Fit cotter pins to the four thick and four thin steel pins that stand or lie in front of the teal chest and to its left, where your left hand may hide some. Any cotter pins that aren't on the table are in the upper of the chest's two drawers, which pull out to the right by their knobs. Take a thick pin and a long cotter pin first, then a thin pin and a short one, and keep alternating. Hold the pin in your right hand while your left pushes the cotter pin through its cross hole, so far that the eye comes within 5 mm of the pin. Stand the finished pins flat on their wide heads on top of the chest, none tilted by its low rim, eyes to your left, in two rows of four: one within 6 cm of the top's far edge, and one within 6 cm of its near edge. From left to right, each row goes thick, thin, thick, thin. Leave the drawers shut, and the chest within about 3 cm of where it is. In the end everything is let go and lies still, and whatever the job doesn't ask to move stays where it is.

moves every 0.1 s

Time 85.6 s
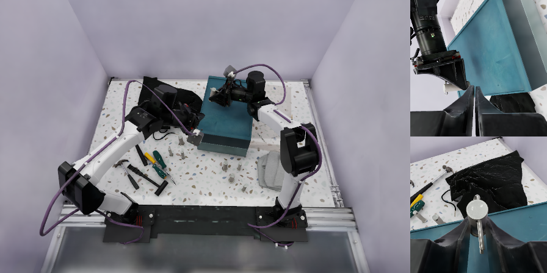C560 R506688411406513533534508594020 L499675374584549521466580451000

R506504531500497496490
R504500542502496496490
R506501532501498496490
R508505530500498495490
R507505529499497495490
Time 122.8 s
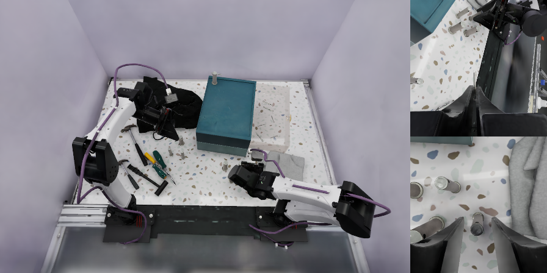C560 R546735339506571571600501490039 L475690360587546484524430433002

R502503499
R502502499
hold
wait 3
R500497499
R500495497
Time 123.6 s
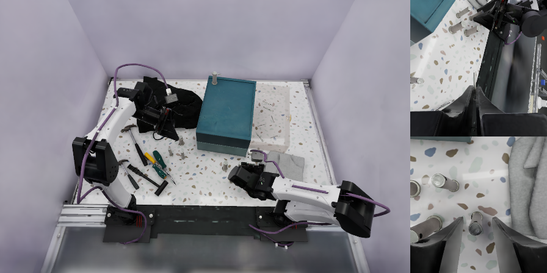C560 R546736339506571571600501491039 L475690361587546484524430433002

R500493495
R501492494
R501494496504502499500
R501496498509503499500
R500498500513504499500
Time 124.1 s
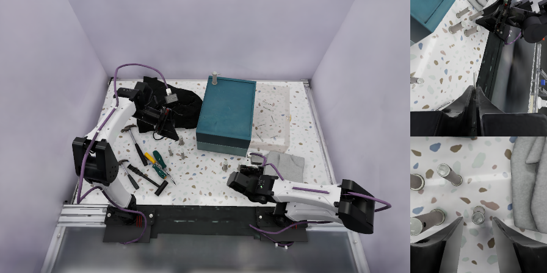C560 R545735336505567574600501492039 L475690361587546484524430433002

R503501501516506498500
R507504502517507497500
R507504503518507497500
R507502504518507498500
R507501504519507499500
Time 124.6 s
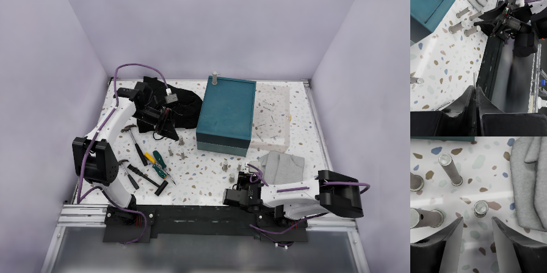C560 R544738335509553584599499490039 L475690361587546484524430433002

R507498504514506500500
R508496505510505500500
R507494505506504500500
R507495504504503498500
R508496503502502497500
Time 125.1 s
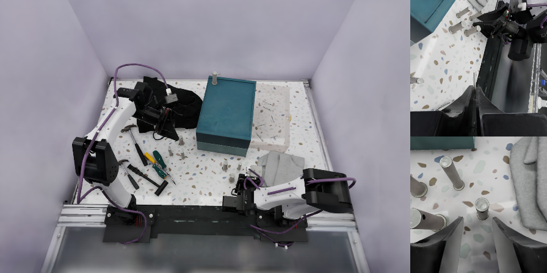C560 R544738336511545589599503486039 L475690361587546484524430433002

R508497502502501496500
R506497502501501496500
R504498501501501497500
R502499501
hold
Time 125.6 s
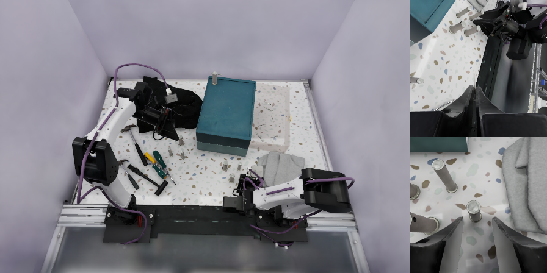C560 R547738336514543589599499485039 L475690361587546484524430433002

R498499500
R497499500
R497499500
R497499500
R497499500
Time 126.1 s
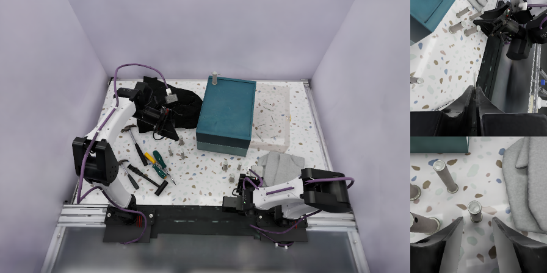C560 R546737336514543589599500485039 L475690360587546484524430433002

hold
hold
hold
hold
hold
R501503503500502500488 L505498503508503500499
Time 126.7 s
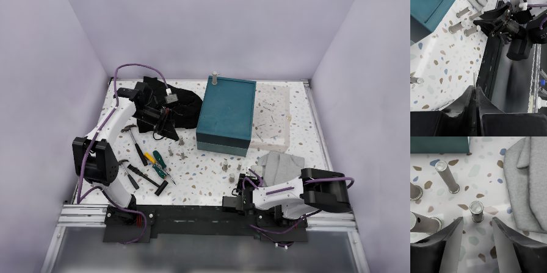C560 R546737336514543589599500485038 L475690360587546484524430433002

R501505506500505500488 L510496506516506501499
R501506509500505500492 L514493509523508501499
R498506511500504502500 L516490511528511501499
R495504508500501503500 L516486514532512499499
R496503504 L515481517534512498499
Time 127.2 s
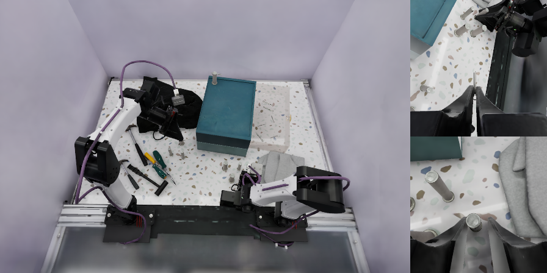C560 R547739339520543588598500478028 L480692362585550483518442420002

R497502501 L516479519536513497499
R500502499 L517478518536514496499
R501502499 L518477518536514496499
R502502499 L519477518536514495499
R502502499 L520477519536513495499
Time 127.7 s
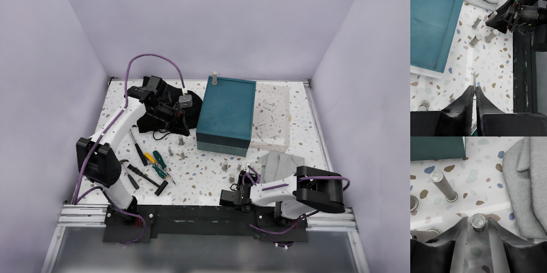C560 R546739339519543588598500479028 L486690366584553485503469405002

R502502499 L521476520537513495499
R501501499500500500472 L523474520537513495499
R500501499500500500472 L524472521538513495499
R500501500500500500483 L525471522538512495499
R500501500500500500487 L526472522538511495499
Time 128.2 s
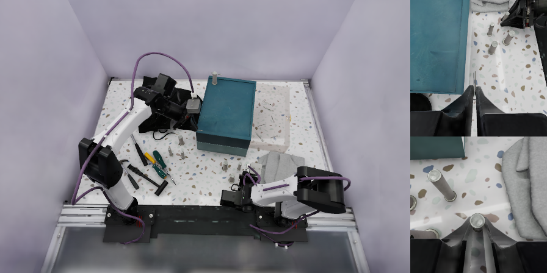C560 R546739339519543588598499480014 L494689370583554489487500401002

R500501500500500500487 L527471522538510495499
R500501499500500500487 L527470523538510495499
R501487501501498501490 L526469523538510495499
R501473503501496502490 L525468523538510495499
R500459506503491503490 L523468522536510495499
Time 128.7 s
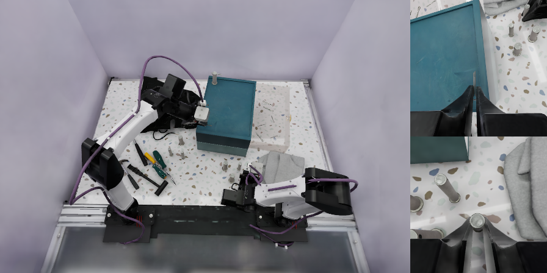C560 R545735340514543589598505482014 L502687374583555495474532409002

R499452507504487501490 L521468521533509496499
R501454508504485496490 L519469520531508496499
R500456509504483493490 L519471520530508496499
R497458510504481492490 L519475519529509497499
R492462509503480494490 L518476518527508497499
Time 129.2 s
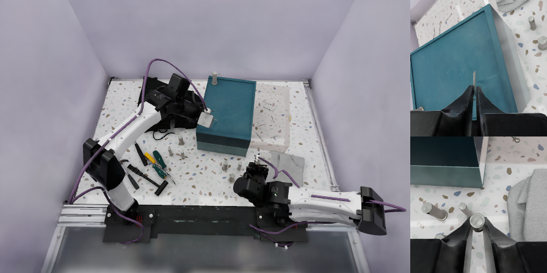C560 R546717343498537593599510498014 L508683377584554500465555424002

R485461510504478495490 L518475518527508497499
R479459513504476496490 L517474518527508496499
R476459513504476498490 L516474517526508496499
R471454518505475500490 L516473517526508495499
R465447522506473502490 L516473516526508495499
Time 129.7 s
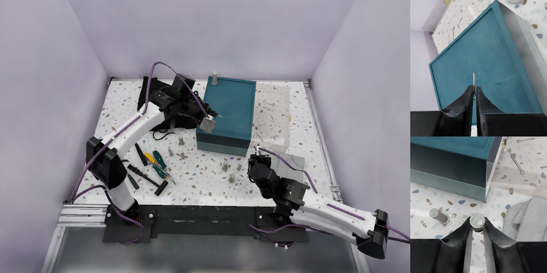C560 R546708348484537592599503516014 L512682381585553503459569440002

R463445525507472504490 L517473515526508494499
R460446530508471504490 L517474513526508493499
R457449533509470505490 L517477511525508492499
R455449536510469505490 L516481508524508492499
R460452526511474506490 L512484505519506493499
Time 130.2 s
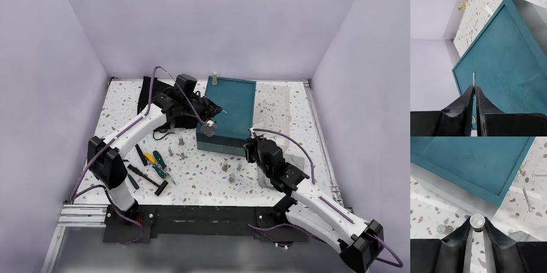C560 R540702361467542585593500536014 L516680384587548506458581460002

R461450528512472508490 L509481503515504494499
R464448530513471509490 L507478502512503494499
R469449534513473510490 L505478501509502495499
R470452532513473510490 L505480500508502496499
R472452529516474510490 L504481499507501496499
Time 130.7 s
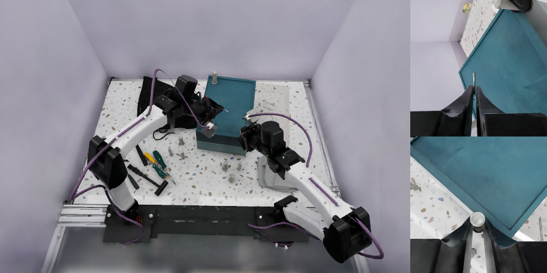C560 R534700368446544572582507557014 L518679385589546507459585466002

R476450531517477510490 L503482499506501496499
R481450532519480509490 L502484499505500497499
R485449529520486508490 L499488500503500498499
R487449528521487508490 L499494500
R489449528522488507490
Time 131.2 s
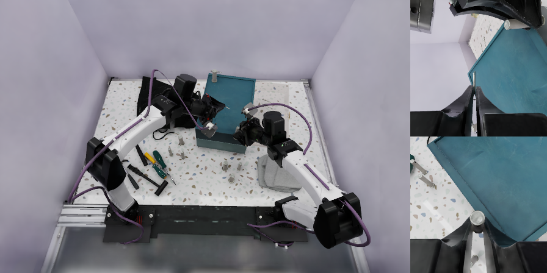C560 R530700372432543559570514570014 L518675384590543508461588471002

R490448530523488507490
R491448532523488507490
R492447533524489507490
R493447534525490507490
R494447532525493506490
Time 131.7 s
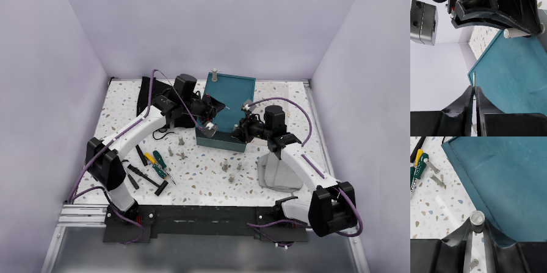C560 R528700374423540549560519578014 L518675384590543508461588471002

R496447530526495505490
R497447529526497505490
R498448529526499505490
R498448529525499505490
R499448529525499505490
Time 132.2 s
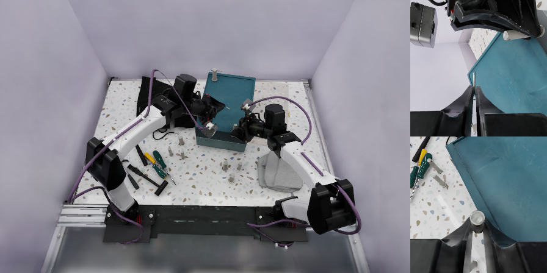C560 R527699374421539547557519580014 L518675384590543508461587471002

R499449529525500504490
R499455526523501504490
R495476509512498503490
R494494498503497502490
R495500495499497502490
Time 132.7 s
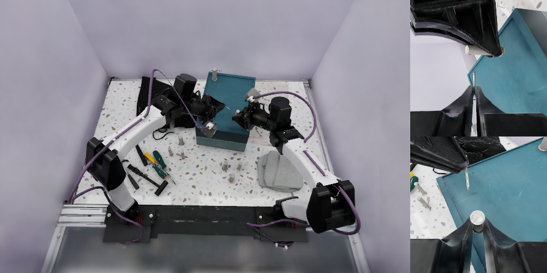C560 R528686384422525558560501580014 L518675384590543508461587471002

R495503493497497501490
R495504493497497501490
R496505494497498501490
R498505495497499501490
R499505496497499500490
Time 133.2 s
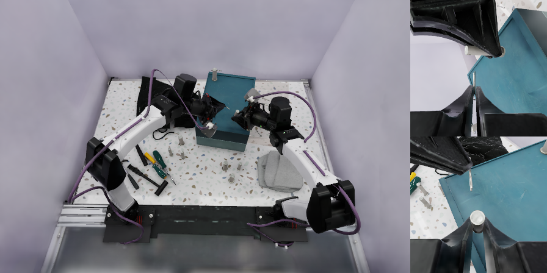C560 R528685383421524556558501581014 L518675384590543508461587471002

R500505497
R500505497
R501505498
R501505498
R501504499
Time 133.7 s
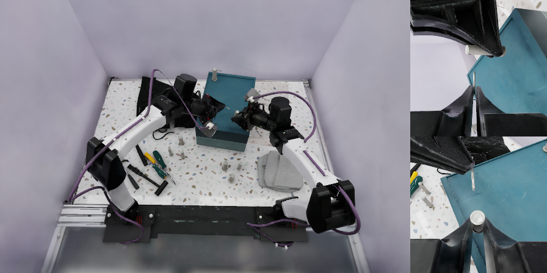C560 R528686383420524555558502582014 L519675384590543508461587471002

R501503499
R500503499
R500502500
hold
hold
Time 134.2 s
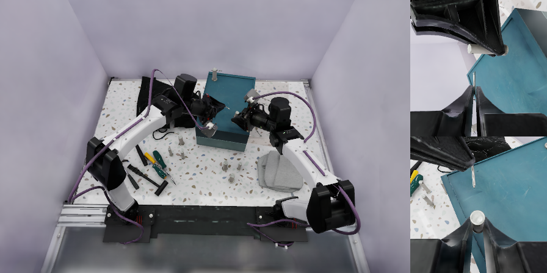C560 R528687382421525555558503582014 L519675384590543508461587471002

hold
L504500498
L508500496
L510500496500501499499
L509500496
L509499497
L509497498
L511497497500500498499
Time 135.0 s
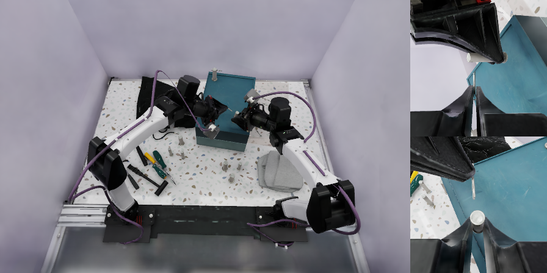C560 R528687382421525555558503582014 L521676382590543506460587471002

L510498497
L507497500
L505496501
L503496502
L503496501
L503497501
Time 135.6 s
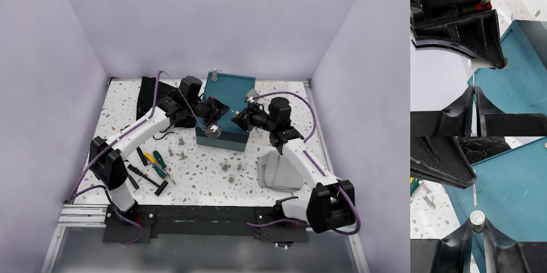C560 R528687382421525555558503582014 L523676382590543505460587471002

L503497501
L502497501
L501498501
hold
hold
